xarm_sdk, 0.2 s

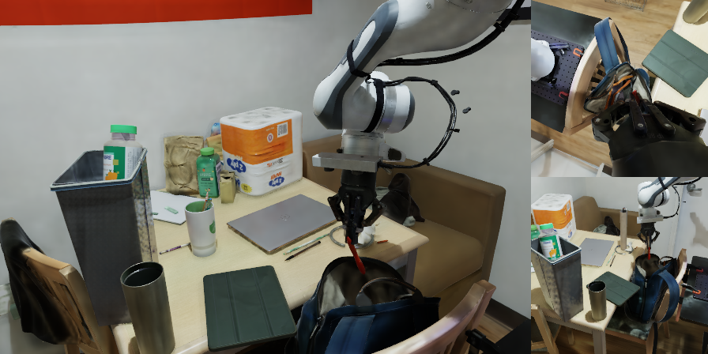R 438 -6 193, -20 29 -93, 94 31 -11, 9. Camera -45 495 612, 79 -48 -37, -53 -85 -4
arm.set_servo_cartesian([437.6, -5.8, 193.0, -173.5, -19.9, 106.1])
arm.set_gripper_position(89)

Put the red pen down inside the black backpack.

arm.set_servo_cartesian([434.9, -18.7, 136.9, -171.9, -18.3, 105.7])
arm.set_gripper_position(3)
